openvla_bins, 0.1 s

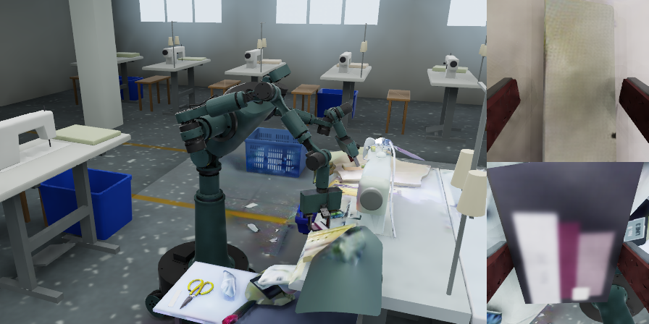R 286 240 1621, 0 94 35, -96 10 -27, 66. L 564 -2 2175, 46 80 38, 18 34 -92, 62. Base. Head 5 60. Camera 806, 0 -94 -34

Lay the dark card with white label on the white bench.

127 124 127 128 128 128 159 128 124 126 128 128 128 184 128 128 128 128 128
